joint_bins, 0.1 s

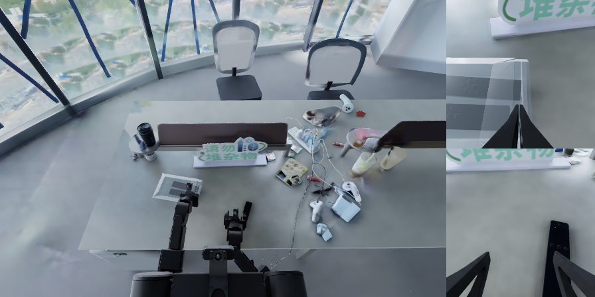R joints -1 5 41 -105 9 -45 45, 398 -83 65, 88 -8 -47, -8 -100 2, 72. L joints 13 -4 -5 95 9 -5 -52, 517 152 79, 80 -20 -57, -21 -98 4, 1. Camera -52 -12 1211, 62 0 -79, -1 -100 0

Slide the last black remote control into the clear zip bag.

132 124 126 128 139 120 130 184 128 128 128 128 128 128 128 0
